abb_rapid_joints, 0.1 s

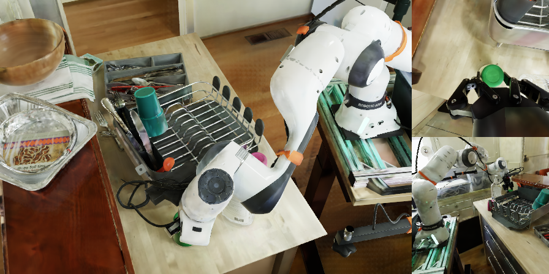R joints 39 53 -1 -63 -24 111 -75, 638 404 67, 18 -34 -92, -83 -55 4, 63. Camera 644 981 1035, -7 -67 -74, -99 11 0
MoveAbsJ [39.4,52.8,-0.6,-63.3,-23.7,111.2,-75.1], vmax, fine, tool0;
g_MoveTo 62.6;

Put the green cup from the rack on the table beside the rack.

MoveAbsJ [40.8,54.8,-2.0,-61.0,-25.5,111.4,-72.8], vmax, fine, tool0;
g_MoveTo 23.2;
